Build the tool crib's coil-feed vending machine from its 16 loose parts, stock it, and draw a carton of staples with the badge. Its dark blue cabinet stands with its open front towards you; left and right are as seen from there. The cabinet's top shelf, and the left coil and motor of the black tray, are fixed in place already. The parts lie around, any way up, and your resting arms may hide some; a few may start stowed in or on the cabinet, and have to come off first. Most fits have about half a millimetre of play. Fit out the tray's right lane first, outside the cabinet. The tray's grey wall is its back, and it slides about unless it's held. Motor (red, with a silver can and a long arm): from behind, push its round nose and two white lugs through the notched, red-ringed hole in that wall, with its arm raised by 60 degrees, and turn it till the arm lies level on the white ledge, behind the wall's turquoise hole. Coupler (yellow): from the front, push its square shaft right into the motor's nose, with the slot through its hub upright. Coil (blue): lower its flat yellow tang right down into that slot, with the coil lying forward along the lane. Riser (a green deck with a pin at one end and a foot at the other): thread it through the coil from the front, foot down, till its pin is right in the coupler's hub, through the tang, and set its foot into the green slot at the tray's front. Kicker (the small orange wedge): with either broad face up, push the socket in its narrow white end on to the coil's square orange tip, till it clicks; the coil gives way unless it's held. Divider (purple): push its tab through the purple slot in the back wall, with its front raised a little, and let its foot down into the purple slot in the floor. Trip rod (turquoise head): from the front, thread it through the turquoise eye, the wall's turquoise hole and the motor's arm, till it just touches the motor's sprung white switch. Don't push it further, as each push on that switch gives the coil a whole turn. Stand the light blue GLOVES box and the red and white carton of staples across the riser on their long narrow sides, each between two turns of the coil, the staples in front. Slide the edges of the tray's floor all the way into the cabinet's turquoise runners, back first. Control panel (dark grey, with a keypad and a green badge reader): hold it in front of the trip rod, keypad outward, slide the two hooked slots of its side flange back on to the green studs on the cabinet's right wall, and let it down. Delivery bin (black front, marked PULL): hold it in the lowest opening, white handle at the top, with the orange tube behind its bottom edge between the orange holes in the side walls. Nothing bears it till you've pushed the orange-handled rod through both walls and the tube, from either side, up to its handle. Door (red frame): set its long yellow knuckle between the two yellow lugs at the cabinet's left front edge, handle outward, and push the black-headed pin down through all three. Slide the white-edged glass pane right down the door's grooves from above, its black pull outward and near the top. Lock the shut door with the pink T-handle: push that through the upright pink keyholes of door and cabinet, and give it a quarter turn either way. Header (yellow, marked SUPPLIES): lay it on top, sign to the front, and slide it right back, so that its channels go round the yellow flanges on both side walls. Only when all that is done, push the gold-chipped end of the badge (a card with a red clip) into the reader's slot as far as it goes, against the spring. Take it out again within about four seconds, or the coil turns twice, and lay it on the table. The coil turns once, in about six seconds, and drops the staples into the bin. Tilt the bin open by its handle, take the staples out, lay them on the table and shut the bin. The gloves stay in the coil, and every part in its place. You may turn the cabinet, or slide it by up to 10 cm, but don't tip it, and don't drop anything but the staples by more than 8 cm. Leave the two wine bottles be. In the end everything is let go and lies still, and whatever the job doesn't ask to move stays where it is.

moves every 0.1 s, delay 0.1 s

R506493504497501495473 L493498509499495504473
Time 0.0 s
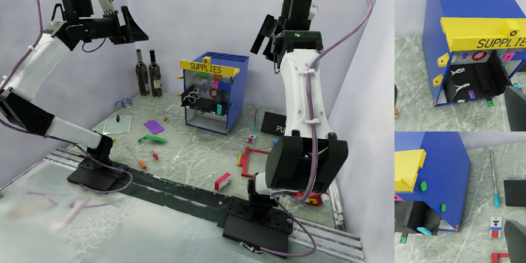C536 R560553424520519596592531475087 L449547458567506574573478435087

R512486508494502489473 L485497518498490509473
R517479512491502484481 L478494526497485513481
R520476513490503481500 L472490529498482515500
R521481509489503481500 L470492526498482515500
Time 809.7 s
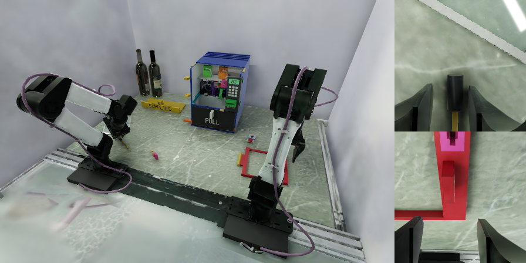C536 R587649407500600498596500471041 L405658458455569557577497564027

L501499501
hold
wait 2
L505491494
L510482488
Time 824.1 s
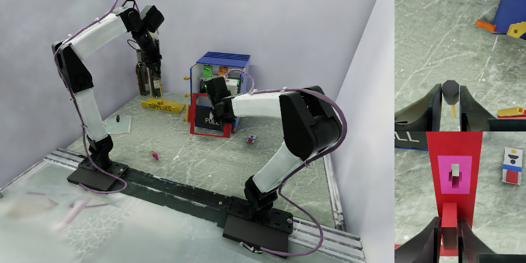C536 R530620439526544586596494474010 L460583476514575565599483499013

R483457525527507497491 L528456523524505501490
R483457525526506497491 L530455522526506500490
R484456524526507497491 L531452524527506500490
R488458521523506498491 L528455521525505499490
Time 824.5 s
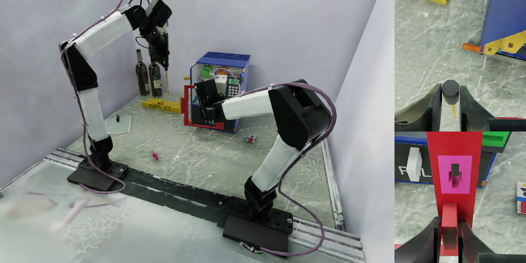C536 R523614445528526592596494472010 L469577479518565574598488487013

R496466522516506501491 L529455521525506499490
R506471521510505503491 L527456521524505498490
R511474522506505505491 L526457519523505498490
R510474521505504505491 L522461517520503497490
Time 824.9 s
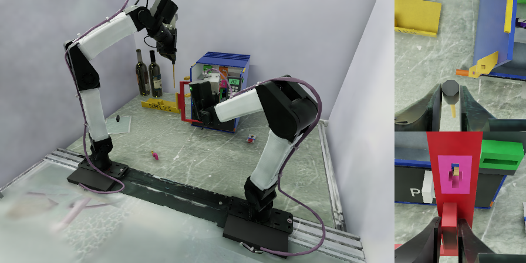C536 R520612449530518594595493470010 L477571482523553582597494476013

R505474516505503505491 L520466515519502496490
R501478511505501504491 L517469514518502495490
R500481508505501504491 L516471512516502495490
R500481508506501504491 L513475510514501496490
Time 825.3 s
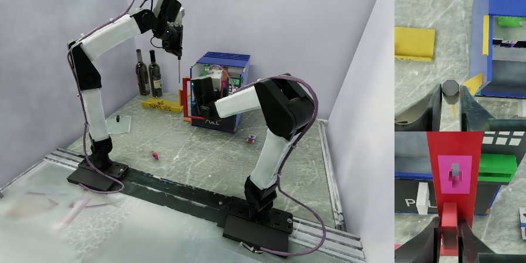C536 R521611452532518593595493469010 L483568485527544586596499471013

R501480508506501504491 L512472508514501495490
R501480508506501504491 L511475508513501495490
R501480508506501504491 L511478507513501496490
R501483506505501504491 L509477507512500496490
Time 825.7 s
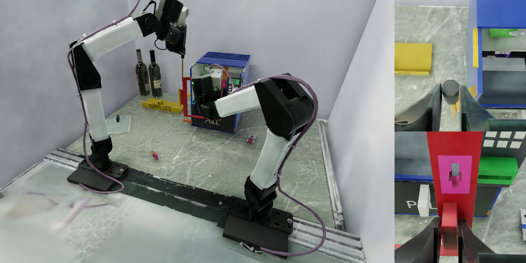C536 R521609453532517593595495468010 L487567487530539587594502467013

R500489503504501503491 L507476505511500495490
R499495501 L504475504509499494490
R500497500 L503476505508498493490
L502476505508498492490
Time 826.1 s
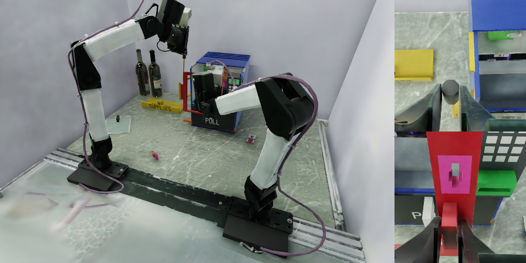C536 R521606454532515593595498467010 L488567487531537588594505465013

L502476504507498492490
L502477504507498492490
L502479503506498492490
L502481501505499493490
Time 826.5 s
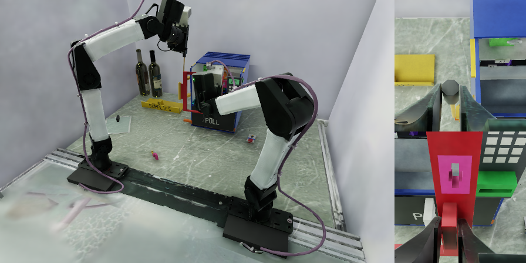C536 R521606454532515593595498467010 L488565488530534589594505466012

L502485500504500494490
L501489498502501496490
L501493497501501497490
L499498497
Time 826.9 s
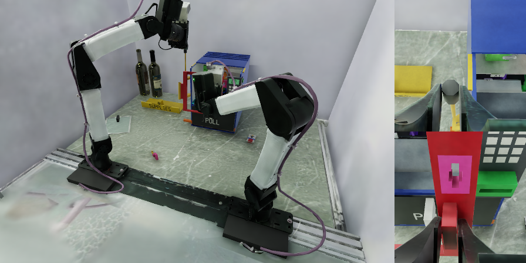C536 R521606454532515593595499467010 L489561489531528591595502468013

L499501498
L499503499
L499504499
L499504500
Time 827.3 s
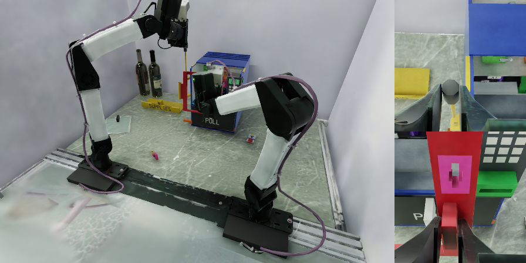C536 R521606454532515593595499467010 L489560488531527591594501467013

L499504500
L499504500
L498504500
L498503500
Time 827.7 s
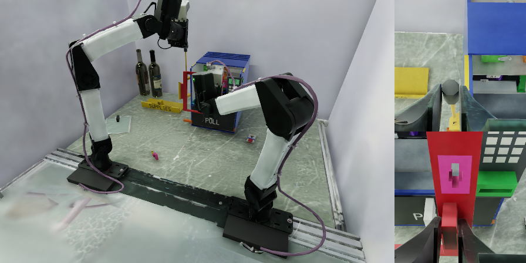C536 R521606454532515593595499467010 L489560488532527591594500467013

L499502500
L499502501
hold
hold
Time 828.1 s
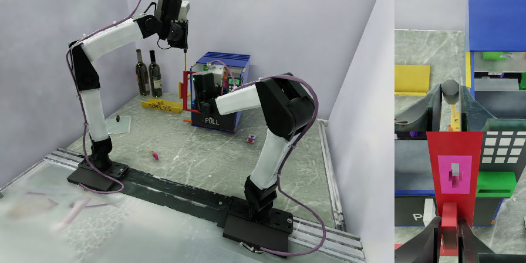C536 R522605454533515593594499467010 L489561488532528591594501467013

hold
R501504503
R503506506501499499491
R504508509502499499491
R504510510
R503515510501498498491
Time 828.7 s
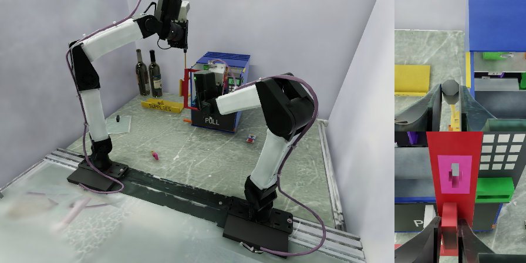C536 R523604455534512593594502466010 L489561488532528591594501467013

R501521509499497496491
R501524509498497496491
R501523509498497496491
R499520507498496496491
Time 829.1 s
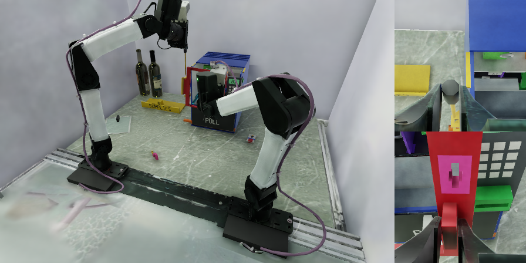C536 R524604458535509593593504465010 L489561488532528591594501467013

R499518505497496496491
R498517503497496496491
R498517502496497496491
R498518502496497496491
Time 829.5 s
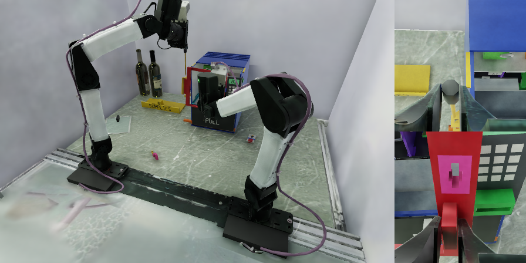C536 R524605459534508594594504465010 L489561488532528591594501467013

R498519502495497496491
R498517501496498496491
R499511501497498497491
R499504500
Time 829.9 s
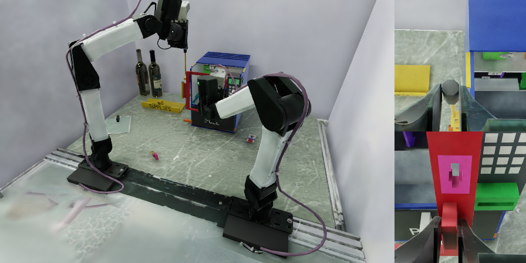C536 R524609459533510594594500467010 L489561488532528591594501467013

hold
R500497500
R501498500
hold
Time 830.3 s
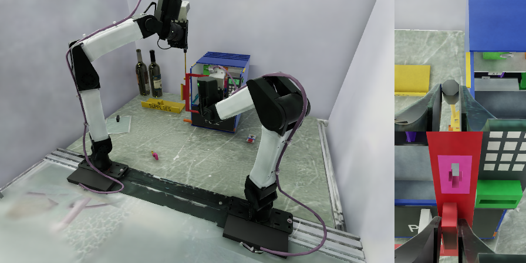C536 R524609459532510594595499468010 L489561488532528591594501467013

hold
R502499504499501501491
R503500508
R504500511498500502491
R502500512497500502491
R499498512498499502491
R497496512499499503491
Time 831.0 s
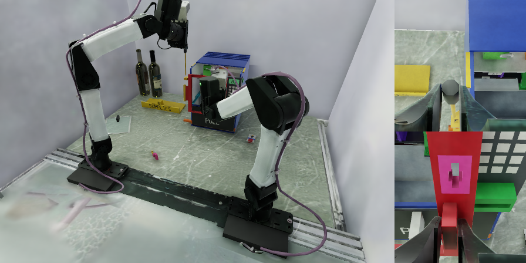C536 R526611461533512594594498467010 L489561488532528591594501467013

R497496512498499503491
R498497512498499503491
R498496510499499503491
R497496507
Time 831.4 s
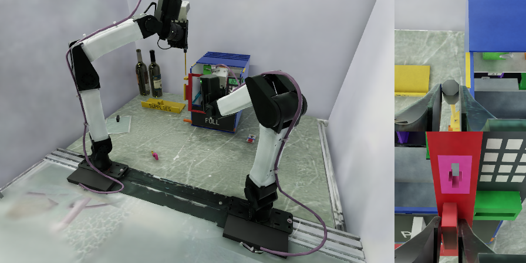C536 R527611463532514594595498468010 L489561488532528591594501467013

R496496505
R495496504
R496495504
R496495504
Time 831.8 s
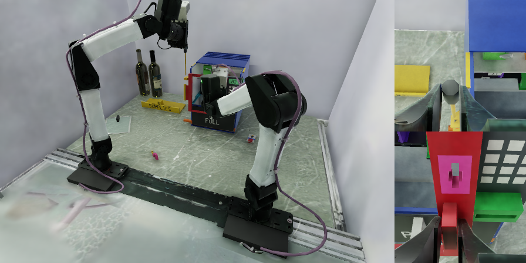C536 R527611464531515594595498469010 L489561488532528591594501467013

R497495504
R498497502
hold
hold
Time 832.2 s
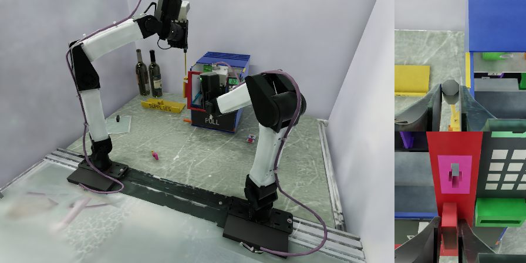C536 R526610465531515594595500469010 L489561488532528591594501467013

hold
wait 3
R500499503
R501499506
R502499508
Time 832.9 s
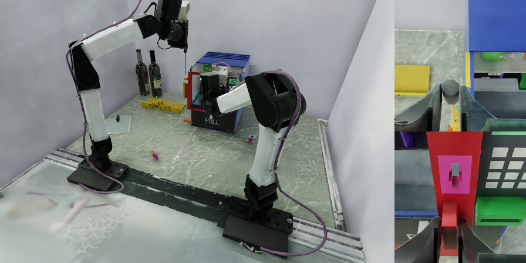C536 R526610465531515594595500469010 L489561488532528591594501467013

R504498509501501499491
R504498506
R502497504
R501493502
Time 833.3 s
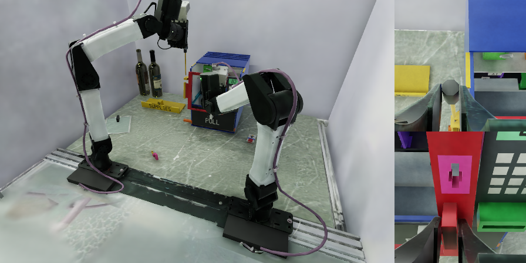C536 R526611467531516594595500468010 L489561488532528591594501467013

R501490502
R501488502
R502487501
R502490500
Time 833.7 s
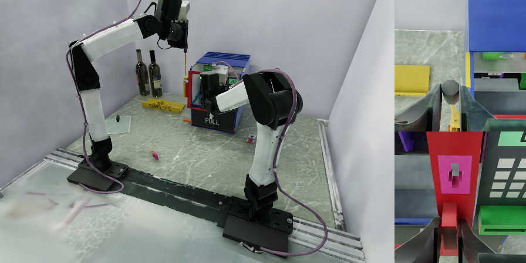C536 R526610468531515594595501468010 L489561488532528591594501467013

R503492499
R504494501504500498491
R504495504508500496491
R505495506512500495491
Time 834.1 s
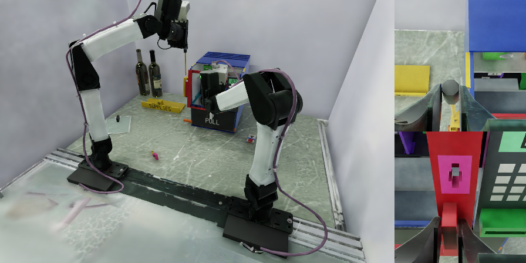C536 R526609468531514594595500468010 L489561488532528591594501467013

R506498507514500495491
R506498506512501496491
R506498506509501497491
R505498503506501498491
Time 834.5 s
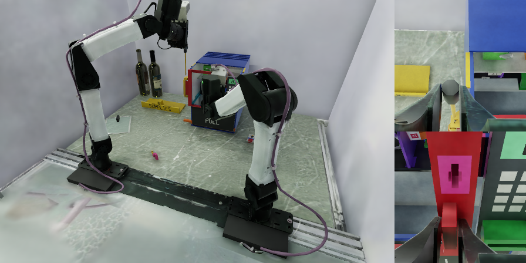C536 R527609470532504595595500468010 L489561488532528591594501467013

R505499501504500498491
R504499499503500499491
R504499499
R503499499
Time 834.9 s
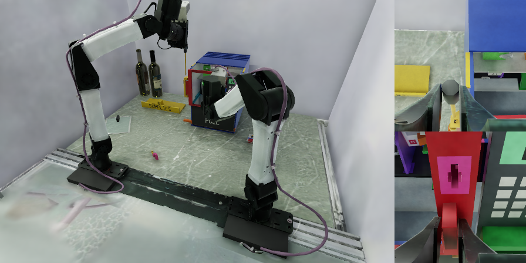C536 R527609471532502595595500468010 L489561488532528591594501467013

R503499499
R503500499
R503500499
hold
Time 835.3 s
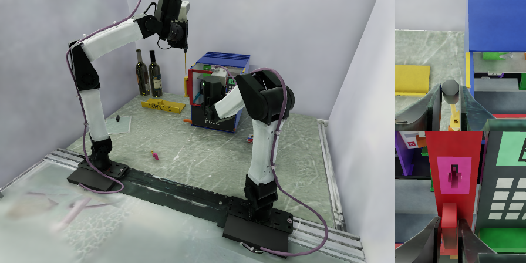C536 R528609471532500595595500468010 L489561488532528591594501467013

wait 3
R502500499499501501491
R503501499498501501491
R502501499
R502501499
R502501499
R502500499
R502500499
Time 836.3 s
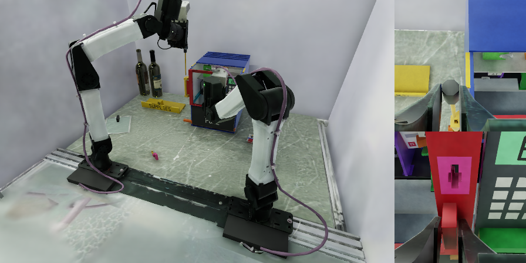C536 R528609471532500595595500468010 L489561488532528591594501467013

R501500499
hold
hold
hold
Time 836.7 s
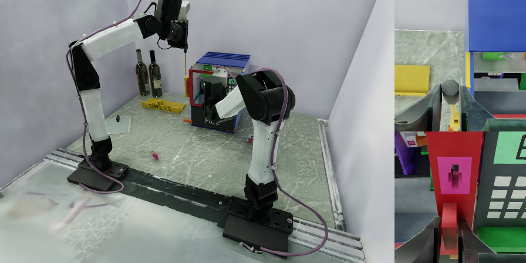C536 R528609471531501595595500469010 L489561488532528591594501467013

hold
hold
hold
hold
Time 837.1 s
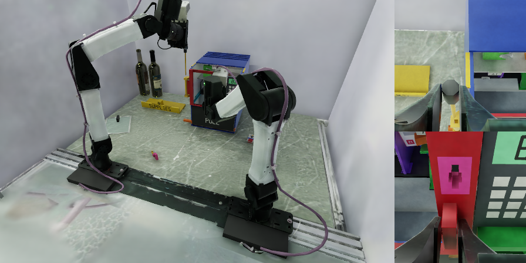C536 R528609471532502595595500468010 L489561488532528591594501467013

hold
L501502498
L502503496499500501490
L502503497
L501501497
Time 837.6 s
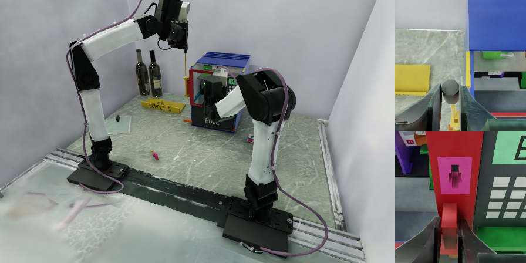C536 R528609471532502595595500468010 L489561488532529590594502467013

L501501497
L500501498
L500501498
L500501498
L500501498
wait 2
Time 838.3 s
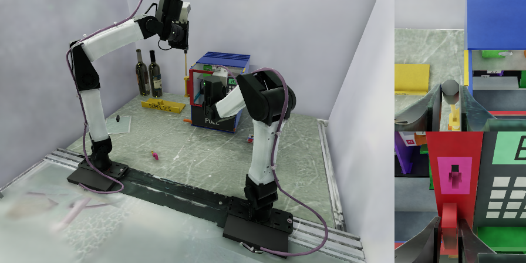C536 R528609471532502595595500468010 L489562488531529590594502467013

L499499500
L499497500
L499496500
L499496500
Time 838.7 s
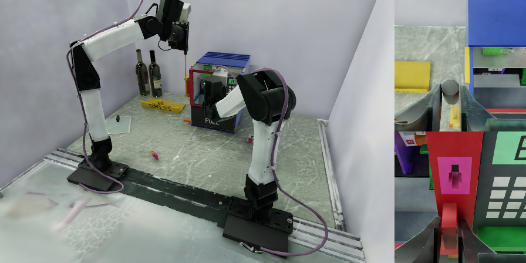C536 R528609471532502595595500468010 L489563487531530590594502467013

L500497500
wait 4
L500503500
L500507500
L500510500
L500514500
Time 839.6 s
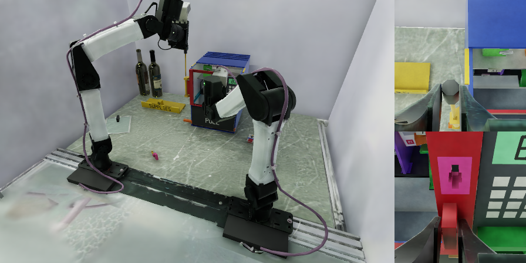C536 R528609471532502595595500468010 L489562487531530590594502467013

L499512500
L498509499
L496505499502500498490
L497507499
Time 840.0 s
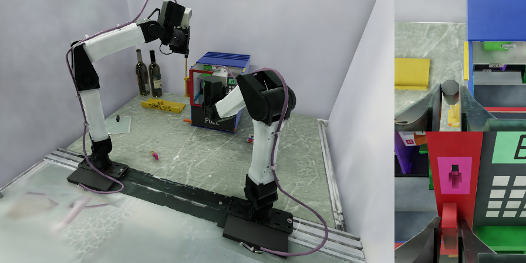C536 R528609471532502595595500468010 L490567488531531590594503467013

L498508499
L498509500
L498512500
L499512500
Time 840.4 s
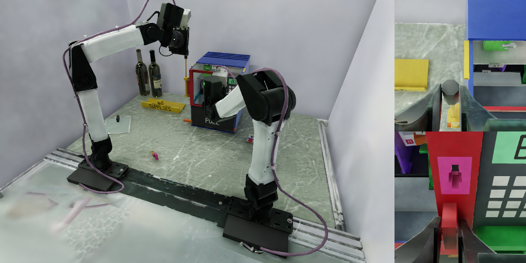C536 R528609471532502595595500468010 L489567487531529590594502467013

L499511500
L499510501
L499509501
L499508501
